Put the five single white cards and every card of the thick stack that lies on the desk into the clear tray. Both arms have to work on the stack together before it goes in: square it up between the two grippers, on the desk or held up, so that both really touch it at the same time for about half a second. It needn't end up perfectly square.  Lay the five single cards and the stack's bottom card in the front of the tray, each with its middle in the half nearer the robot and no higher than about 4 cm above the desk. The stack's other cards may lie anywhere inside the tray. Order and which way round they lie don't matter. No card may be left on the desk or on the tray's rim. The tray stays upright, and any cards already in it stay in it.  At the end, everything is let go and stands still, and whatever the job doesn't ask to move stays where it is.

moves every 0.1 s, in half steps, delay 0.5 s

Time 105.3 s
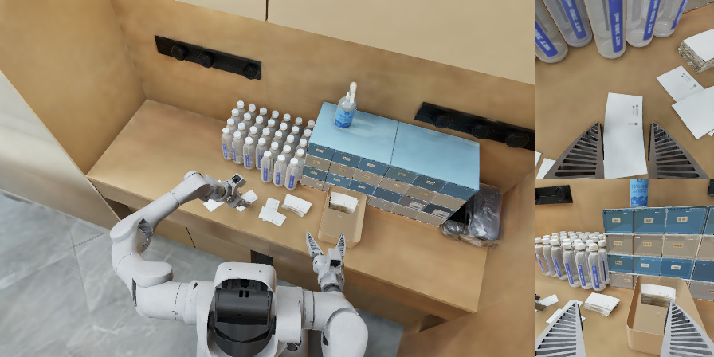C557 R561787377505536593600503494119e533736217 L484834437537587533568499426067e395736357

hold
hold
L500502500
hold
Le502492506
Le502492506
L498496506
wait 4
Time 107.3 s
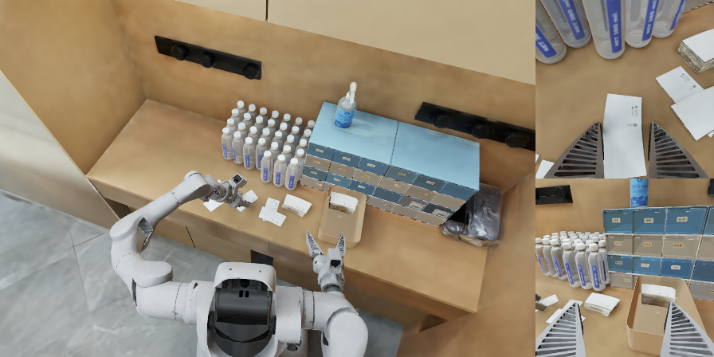C557 R561787377505536593600503494119e533736217 L484834437537587533568499426067e395735357

hold
L500502498
L500502500
hold
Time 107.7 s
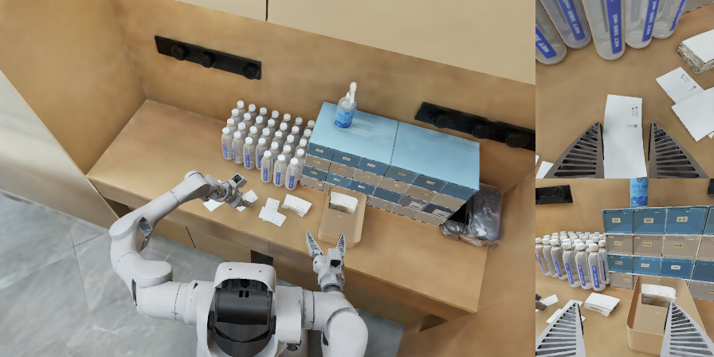C557 R561787377505536593600503494119e533736217 L484834438537587534568500426067e395735358

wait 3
L498500500498500500482
L498500500498500500482
L502500496498500500492
L504502494
L502502496
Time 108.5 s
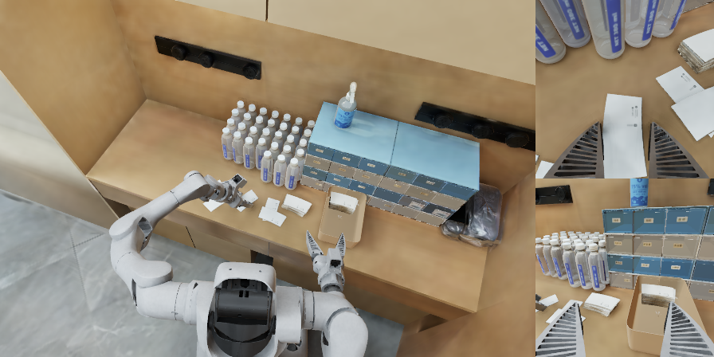C557 R561787377505536593600503494119e533736217 L484835437537587533568499426067e395734358

hold
hold
hold
hold
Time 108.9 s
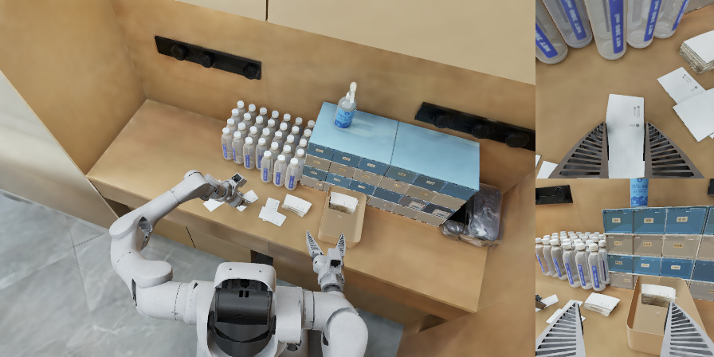C557 R561787377505536593600503494119e533736217 L484834438537587533568499427052e395734358

L498494498500506500500
L498486498500512500500
L500474500502522500500
L506462506502528500500
L518458507504532498500
L526462504506534498500
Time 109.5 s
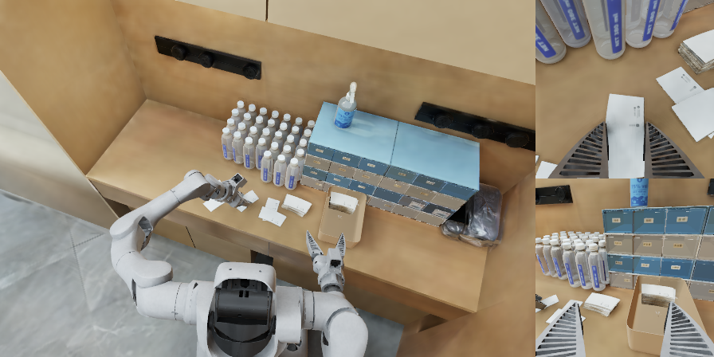C557 R561787377505536593600503494119e533736217 L485834437537587532567499426052e395734358

L534474496504536498500
L540480492504536498500
L547482489504536498500
L549484485504536498500
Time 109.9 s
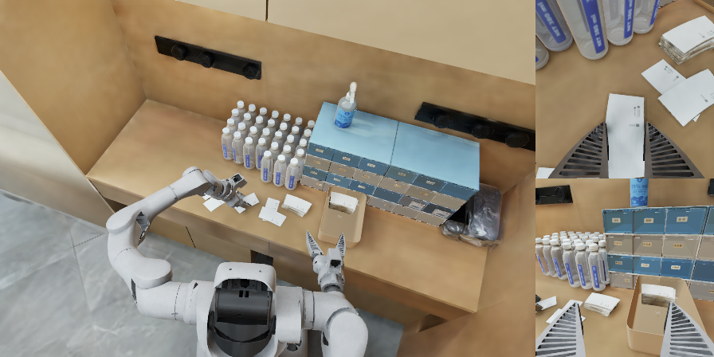C557 R561787377505536593600503494119e533736217 L485832434541588524554498416052e395728361

L549486485504536498500
L549486483504538498500
L549488481504538498500
L549488481502538496500
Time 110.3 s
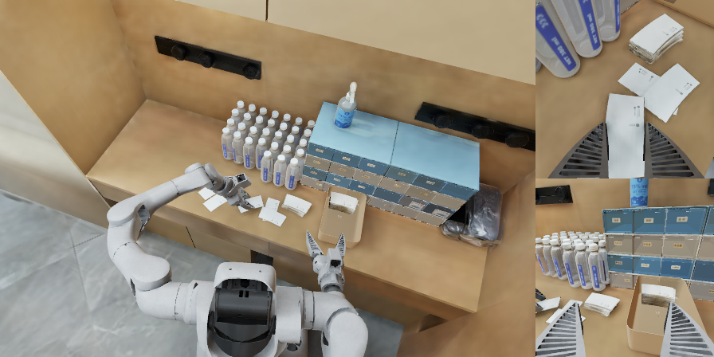C557 R561787377505536593600503494119e533736217 L491830431546588513532498405052e397722364

L547490481502536498500
L541490484502532498500
L535490486502526498500
L525500491502524498500
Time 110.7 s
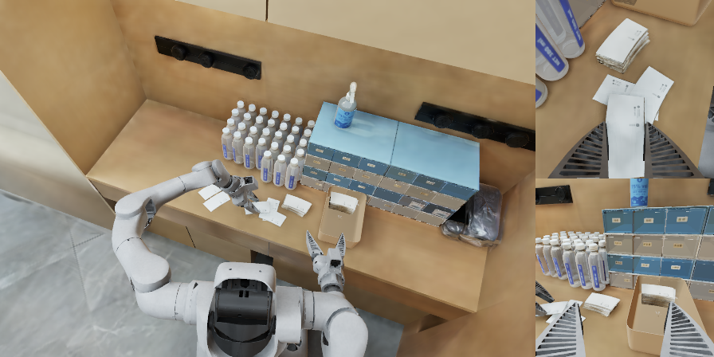C557 R561787377505536593600503494119e533736217 L499829426548588502508498400052e404720369

L520506493502522498500e531508508
L516506495502520498500
L514506491502518500500
L510504493502512500500
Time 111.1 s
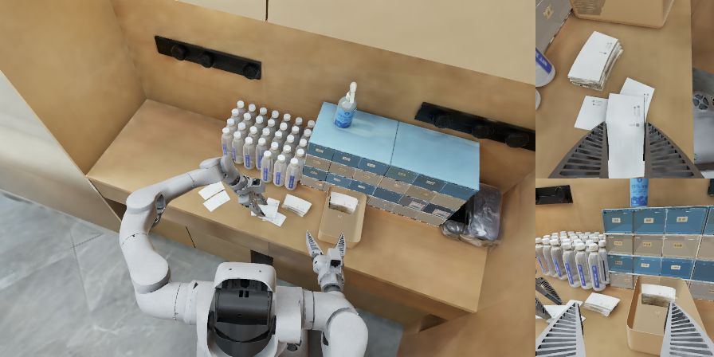C557 R561787377505536593600503494119e533736217 L506829421548587491485498401052e411719373

L508502498502508498500
L502506500502510500500
L502510498500510500500e524494507
L504510498500510500500
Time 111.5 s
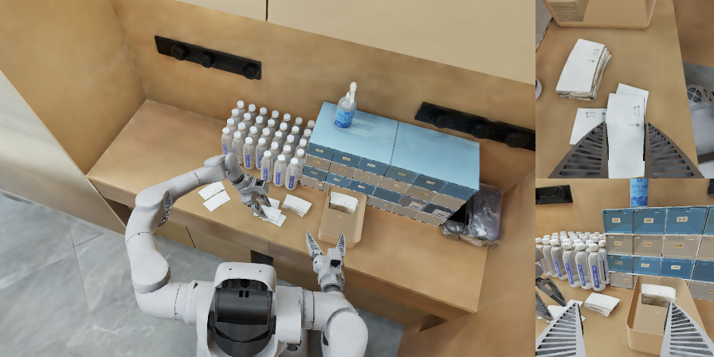C557 R561787377505536593600503494119e533736217 L509830420547587485473498404052e417720374

L506498506502508498500
L504498502502506498500
hold
hold
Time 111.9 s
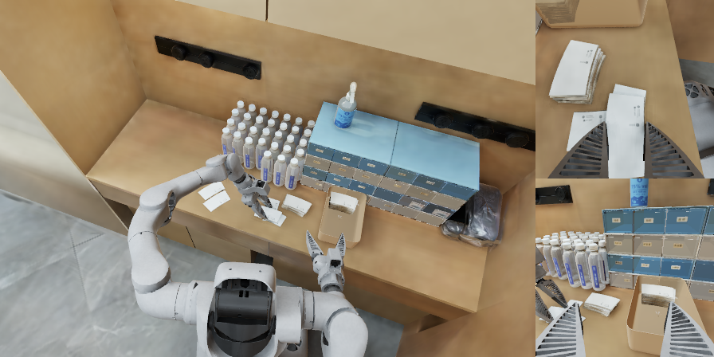C557 R561787377505536593600503494119e533736217 L510832419546587482467498406052e420720375

hold
L500500498502502500516
L500500498500502500516
L500500500500500500510
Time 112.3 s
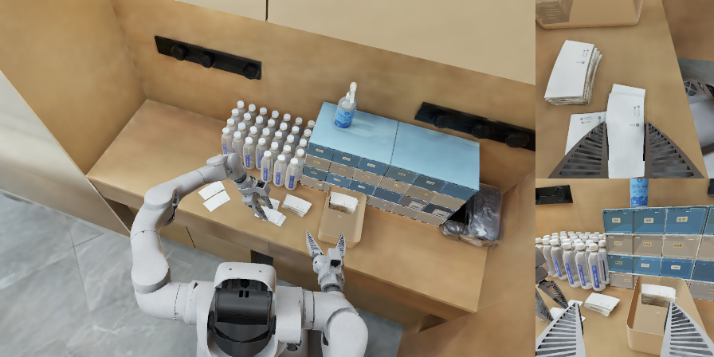C557 R561787377505536593600503494119e533736217 L510832419546587481464499407052e423720376

hold
hold
hold
hold
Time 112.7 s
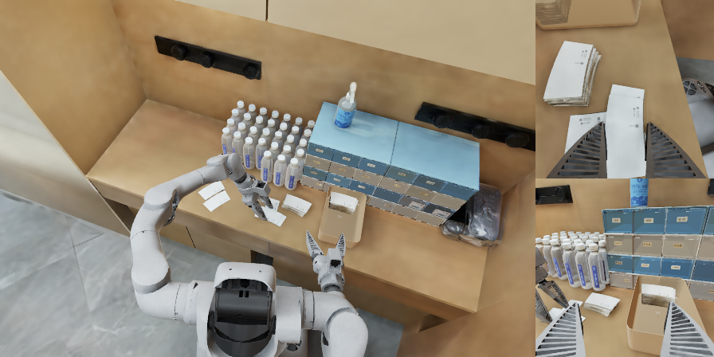C557 R561787377505536593600503494119e533736217 L510832419546587481463499407061e423720376

L498488502500494500500
L498476502500490500500
L477474509500482500500
L455480515500474500500
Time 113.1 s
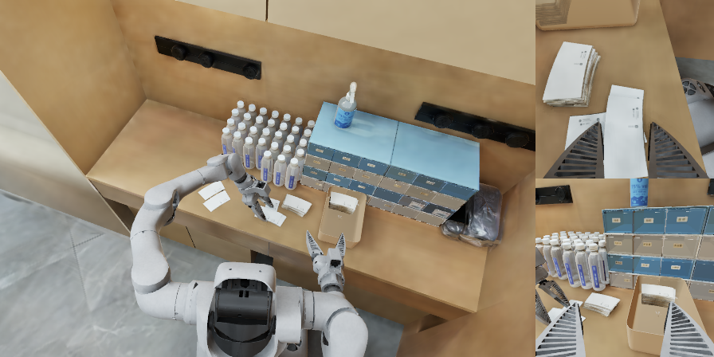C557 R561787377505536593600503494119e533736217 L510832419546587481463499407066e423720376

L433490518500470500500
L427496516500470500500
L423502514500470500460
L425502514500470500460
L423502514498468502465
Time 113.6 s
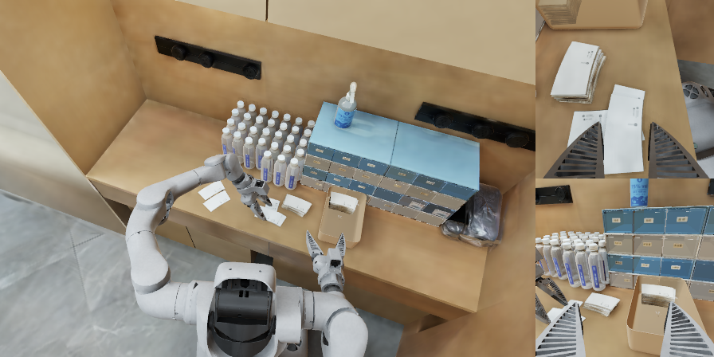C557 R561787377505536593600503494119e533736217 L508829420547587485471499404066e416718374

L423500512498468502492
L425500512498470500500
L425502512500470500500
L425504512500470500500
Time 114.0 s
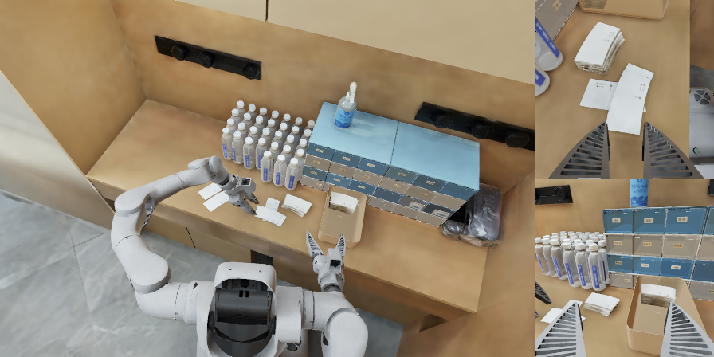C557 R561787377505536593600503494119e533736217 L494828423550587496491500400036e402717369

L422504510498470500500e455508457
L423502512498470500500e459508456
L424512502496470500500
L424510504498470500500
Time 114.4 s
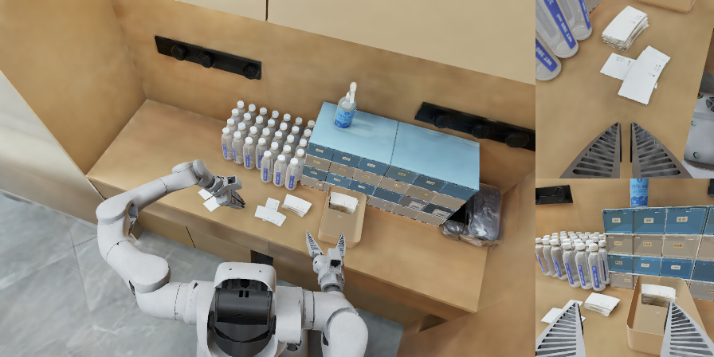C557 R561787377505536593600503494119e533736217 L480828427549587506513500401013e391716361

L430504508498472502500
L452504505498482502500
L464502504500486500500
L468502506500486498500
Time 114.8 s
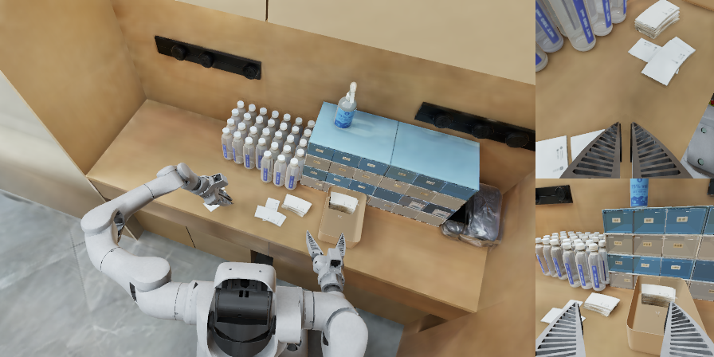C557 R561787377505536593600503494119e533736217 L466827430547587516533500406013e383716354

L468502504500486500500
L474502503500488500500
L478502501498490500500
L488502501
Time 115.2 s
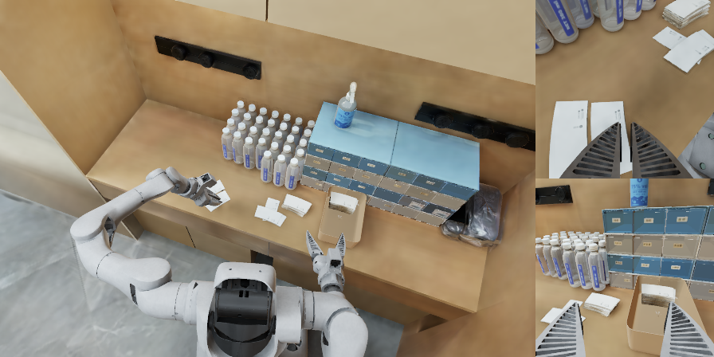C557 R561787377505536593600503494119e533736217 L454828432543587523548500412013e379715348

L494506500500494500500
L496508500500494500500
L498512498500494500500
L498510500500494498500e500516494
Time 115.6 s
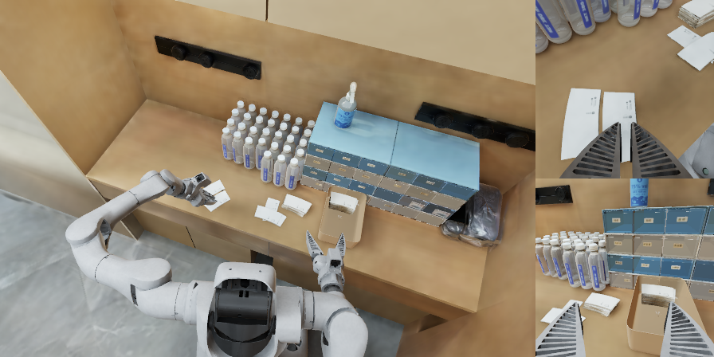C557 R561787377505536593600503494119e533736217 L448829433541587527555500417013e377714345

L500510498e500516494
L497520488496496500500
L500512494
hold
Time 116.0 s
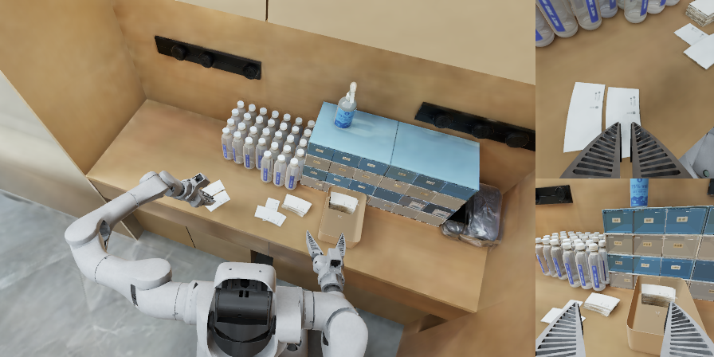C557 R561787377505536593600503494119e533736217 L447830434540587529558500419013e376715345

hold
hold
hold
L500504500
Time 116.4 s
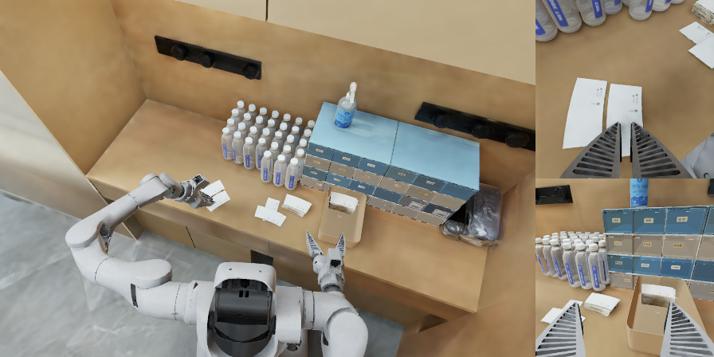C557 R561787377505536593600503494119e533736217 L446832433539587530561500421013e376717344

L498508500
L498510500
L500510500
L500508500
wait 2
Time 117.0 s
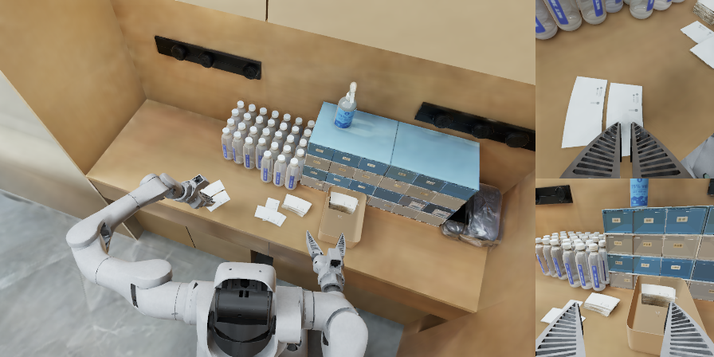C557 R561787377505536593600503494119e533736217 L446832433539587529561499421013e376717344

hold
hold
hold
hold
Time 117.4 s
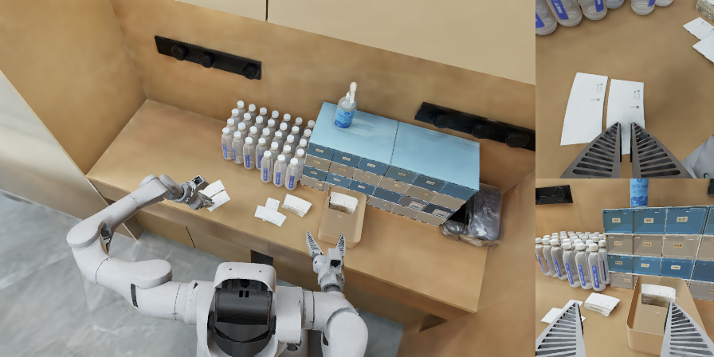C557 R561787377505536593600503494119e533736217 L445834433539587529562499421013e376718344

hold
hold
hold
hold
hold
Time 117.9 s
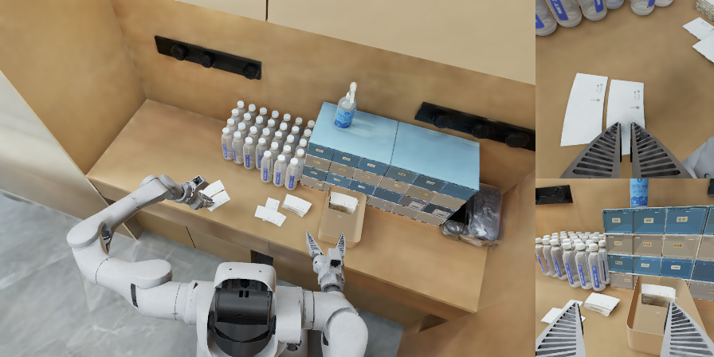C557 R561787377505536593600503494119e533736217 L445834433539587530561499421013e376718344

hold
hold
L500502500
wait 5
L504502496
L508502492
L511502487
L511502485
L507504486
L505504486
L503504486
L503506486
L505506486
L505506486
